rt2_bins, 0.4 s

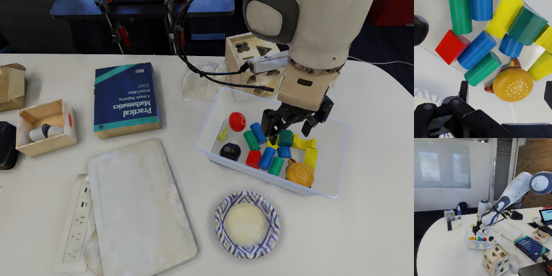R 628 396 122, 19 4 -98, -26 97 -1, 80. Camera 868 215 598, -45 -2 -89, 0 100 -2

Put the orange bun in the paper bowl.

0 136 137 128 134 118 136 23
